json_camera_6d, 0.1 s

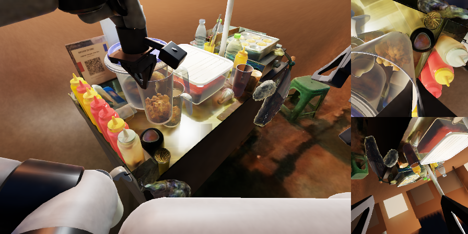R 312 -58 302, -1 -12 99, -88 -48 -6, 89. L -80 -83 396, 4 69 73, -44 66 -60, 4. Base. Camera 516, 0 -70 -71
{"right": {"position": [0.312, -0.058, 0.302], "rotation": [-0.484, 0.870, 0.097, -0.875, -0.480, -0.064], "gripper": 0.089}, "left": {"position": [-0.080, -0.083, 0.396], "rotation": [0.898, 0.297, -0.326, -0.439, 0.665, -0.604], "gripper": 0.004}, "base": [0.000, 0.000, 0.000]}

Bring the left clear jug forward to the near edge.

{"right": {"position": [0.312, -0.058, 0.302], "rotation": [-0.484, 0.870, 0.097, -0.875, -0.480, -0.063], "gripper": 0.089}, "left": {"position": [-0.059, -0.076, 0.391], "rotation": [0.896, 0.299, -0.329, -0.443, 0.663, -0.604], "gripper": 0.000}, "base": [0.000, 0.000, 0.001]}
